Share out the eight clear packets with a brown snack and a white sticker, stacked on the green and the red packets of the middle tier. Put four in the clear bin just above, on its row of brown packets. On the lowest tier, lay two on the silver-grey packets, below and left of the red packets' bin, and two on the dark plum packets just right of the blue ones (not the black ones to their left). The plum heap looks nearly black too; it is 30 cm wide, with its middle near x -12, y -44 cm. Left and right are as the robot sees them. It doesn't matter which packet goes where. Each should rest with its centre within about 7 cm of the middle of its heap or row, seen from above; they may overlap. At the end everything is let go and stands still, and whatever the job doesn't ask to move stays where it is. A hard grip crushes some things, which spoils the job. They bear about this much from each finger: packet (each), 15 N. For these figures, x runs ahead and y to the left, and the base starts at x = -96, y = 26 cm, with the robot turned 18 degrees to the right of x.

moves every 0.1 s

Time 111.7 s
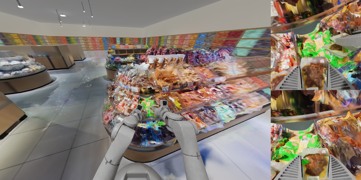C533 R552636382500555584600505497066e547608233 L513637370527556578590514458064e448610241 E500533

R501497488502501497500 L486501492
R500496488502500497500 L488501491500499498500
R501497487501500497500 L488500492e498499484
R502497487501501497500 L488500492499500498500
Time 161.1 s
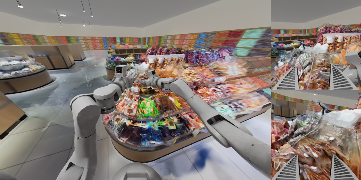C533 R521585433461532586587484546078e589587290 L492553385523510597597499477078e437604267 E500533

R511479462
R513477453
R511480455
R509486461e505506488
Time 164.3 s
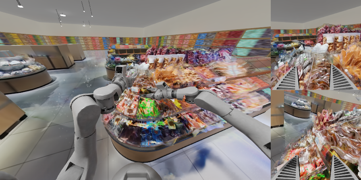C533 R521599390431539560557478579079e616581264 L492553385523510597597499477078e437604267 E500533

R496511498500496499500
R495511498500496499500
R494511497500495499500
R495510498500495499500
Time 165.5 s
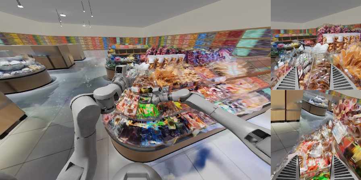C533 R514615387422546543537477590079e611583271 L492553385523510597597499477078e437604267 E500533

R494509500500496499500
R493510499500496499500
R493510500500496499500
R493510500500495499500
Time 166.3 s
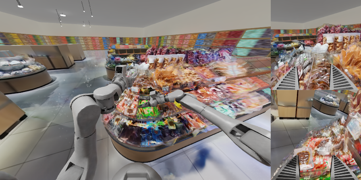C533 R509625386419549532523477594079e605585277 L492553385523510597597499477078e437604267 E500533

R493508500500496500500
R493511499500495499500
R492511500500495499500
R492509501500496499500
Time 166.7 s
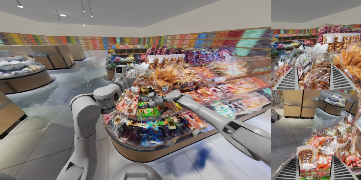C533 R506631385418551526517477596079e602586280 L492553385523510597597499477078e437604267 E500533

R493508500500496499500
R494507500500496499500
R494506500500497499500
R495505500500497500500
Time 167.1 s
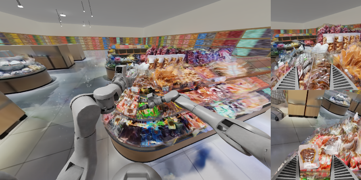C533 R504634384418552522511477597079e598586283 L492553385523510597597499477078e437604267 E500533

R495505499499497500500
R496505500
R496503501500499499500
R496504500500498499500
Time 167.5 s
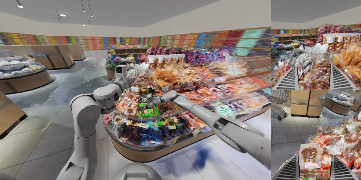C533 R503636384418553519508478597079e596586285 L492553385523510597597499477078e437604267 E500533

R497504500
R497503500500498500500
R497503499
R497502500
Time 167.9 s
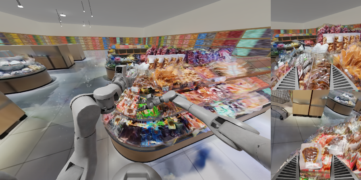C533 R502638384417554517506478597079e594586287 L492553385523510597597499477078e437604267 E500533

R497503499500499500500
R497503500
R498502500500498500500
R498502499
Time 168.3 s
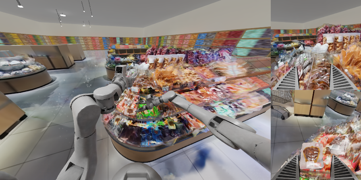C533 R501639384417554516504478597079e593586288 L492553385523510597597499477078e437604267 E500533

R498501500
R498502500
R498502500500499499500
R498502500
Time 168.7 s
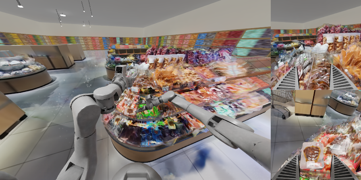C533 R501640384417555515503478597079e592586288 L492553385523510597597499477078e437604267 E500533

R498501500
R498502499500499500500
R498502499
R497501500
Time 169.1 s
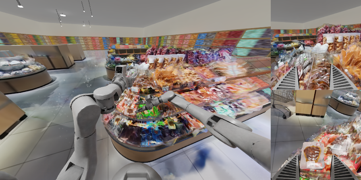C533 R500641384417555514502478597079e591586289 L492553385523510597597499477078e437604267 E500533

R498502500500499500500
hold
hold
hold
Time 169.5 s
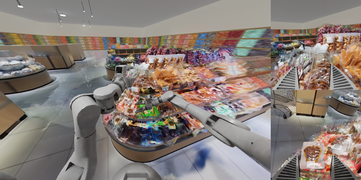C533 R500642384417555513501478597079e590586289 L492553385523510597597499477078e437604267 E500533

hold
R493502499
R488504499
R486505499
R487506499
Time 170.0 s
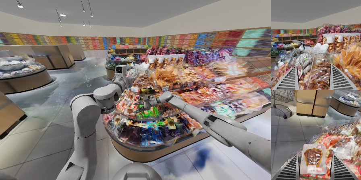C533 R496643383417555513501477597079e588587290 L492553385523510597597499477078e437604267 E500533

R487506499499501499500
R491505500
R491505500
R489506500
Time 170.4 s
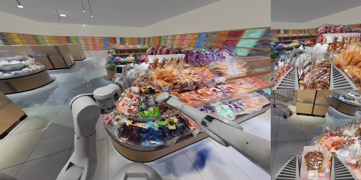C533 R491645383418555513501478598079e586588290 L492553385523510597597499477078e437604267 E500533

R487507500
R490505500
R492507501
R494509503
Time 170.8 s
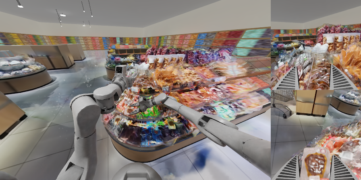C533 R487648383418556513501479598079e583589290 L492553385523510597597499477078e437604267 E500533

R495505502
R496504502
R497507503
R497508503
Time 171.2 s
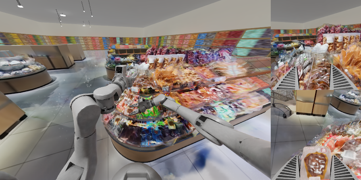C533 R486651383418556513501479598079e581589291 L492553385523510597597499477078e437604267 E500533

R497506503
R498503502
R499500502
R499500501
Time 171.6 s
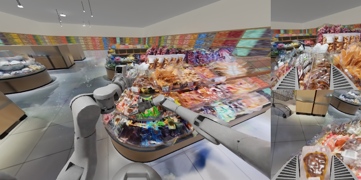C533 R485652384418555513501479598079e579589292 L492553385523510597597499477078e437604267 E500533

hold
hold
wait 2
R500500500500500499485
R500500500500500499485
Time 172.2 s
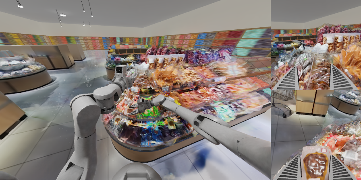C533 R485652383418556513501478598067e579589292 L492553385523510597597499477078e437604267 E500533

R501500501500500500494
R502500501
hold
hold
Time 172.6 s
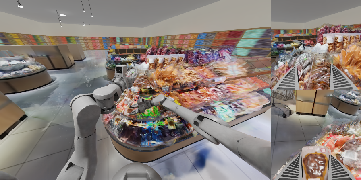C533 R485652384418556513501478598064e579589292 L492553385523510597597499477078e437604267 E500533

R500493498
R499486497
R499481496
R500481496
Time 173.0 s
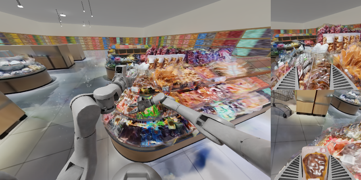C533 R485647382418556513500478598064e582588291 L492553385523510597597499477078e437604267 E500533

R500489497
R500496499
R500498500
R500498501
R500498501
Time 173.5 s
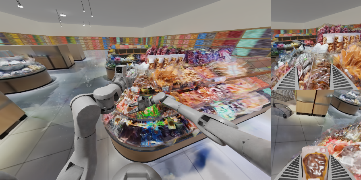C533 R485645382418556513501478598064e584588291 L492553385523510597597499477078e437604267 E500533

hold
R499498499
hold
hold
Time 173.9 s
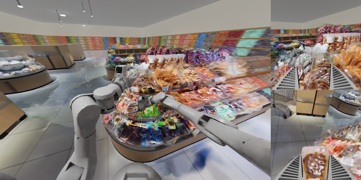C533 R485645382418556513501478598064e585588290 L492553385523510597597499477078e437604267 E500533

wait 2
R506491499500505500500
R513482498501510501500
R522477495501515501500
R527474492500517502500
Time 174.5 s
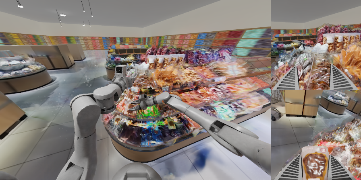C533 R490633383420552528518476595064e595589281 L492553385523510597597499477078e437604267 E500533

R530473490499518502500
R530474490499519502500
R531471492500518502500
R531469493500517503500
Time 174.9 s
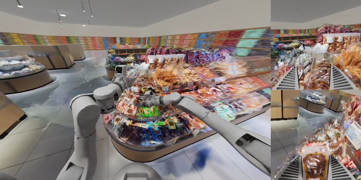C533 R502617383427547550545477586064e606589268 L492553385523510597597499477078e437604267 E500533

R532466497501517504500e508505471
R531465498501516504500e501509474
R528466499500516505500
R527463503501516506500
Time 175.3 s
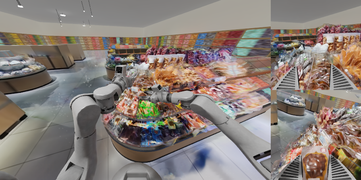C533 R517598385439540568566478572064e607592261 L492553385523510597597499477078e437604267 E500533

R523463513501514505500
R520463522501513505500
R515459535502512504500
R509461542502511503500
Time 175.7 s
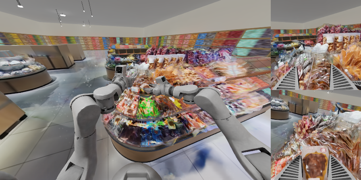C533 R525584396451536579580482557064e599594268 L492553385523510597597499477078e437604267 E500533

R504463547502510503500
R502463549502509503500
R502468541501507502500
R503472534501506501500e488483532
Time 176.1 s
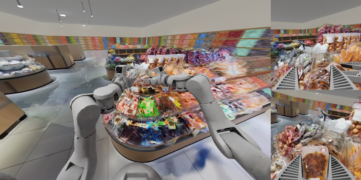C533 R526572413460534585587484547064e589591284 L492553385523510597597499477078e437604267 E500533

R501485519501503500500e498488517
R500492507
R499498501
hold
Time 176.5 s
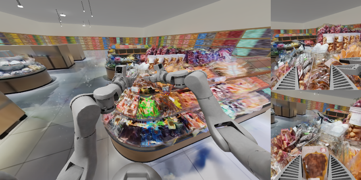C533 R527569417461533586587484546064e588588288 L492553385523510597597499477078e437604267 E500533

hold
hold
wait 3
R499504504
R498508509
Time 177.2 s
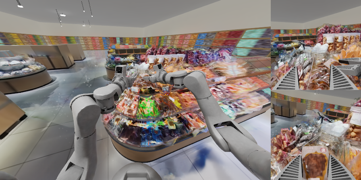C533 R526571418461533586587484546064e588588288 L492553385523510597597499477078e437604267 E500533

R498509510
R499508511
R498509511
R498509511e506497501
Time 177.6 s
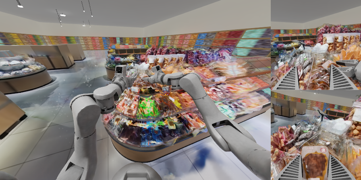C533 R525575422461533586587484546064e588588288 L492553385523510597597499477078e437604267 E500533

R498508510e506496501
R500505509
R499506509
R498508510
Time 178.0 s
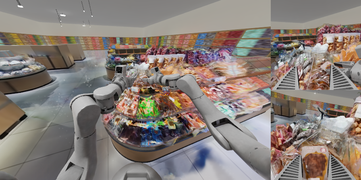C533 R524578426461533586587483546064e589587289 L492553385523510597597499477078e437604267 E500533

R497508510
R496508510
R497508510
R497508510
